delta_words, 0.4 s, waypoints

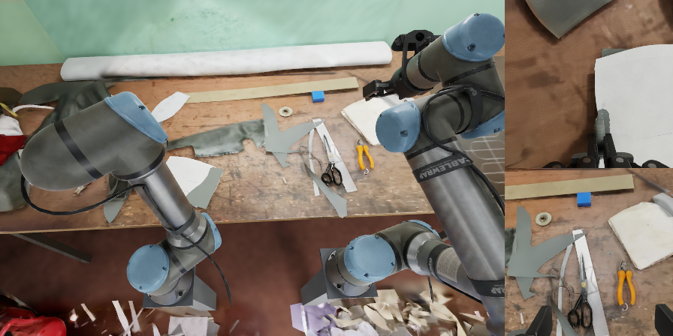R 349 529 551, -1 87 50, 100 -1 3, 88. L -409 934 581, 32 94 -10, 90 -34 -27, 8. Camera 967, -2 85 52, 100 2 0

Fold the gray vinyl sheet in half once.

L up 10 tipaway 0 open 41
